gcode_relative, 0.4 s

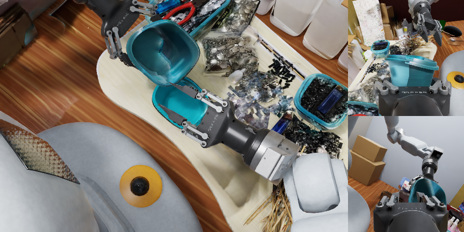R 320 43 214, -23 96 -16, 84 27 46, 42. L 375 140 172, 22 -77 -59, -98 -19 -12, 88. Camera 126 -188 930, 23 26 -94, 75 -67 0

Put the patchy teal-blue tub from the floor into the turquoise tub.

T1 G91 G1 X0.0 Y0.0 Z0.0 A0.0 B0.0 C0.0 S42.5
T2 G91 G1 X0.6 Y-1.3 Z-0.5 A0.1 B0.2 C0.2 S47.7
